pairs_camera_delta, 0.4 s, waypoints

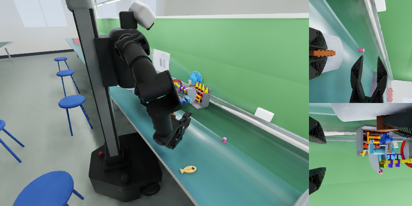R 221 80 877, 61 -44 65, -1 -84 -55, 45. L 125 86 978, 82 49 -31, -53 44 -72, 12. Camera 647, 0 -86 -51

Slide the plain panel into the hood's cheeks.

R: position x=+3 y=-133 z=+48 rotation rx=+8.7 ry=-8.2 rz=-18.7 | L: position x=+0 y=+0 z=+0 rotation rx=+0.1 ry=+0.0 rz=+0.0 grip=-12
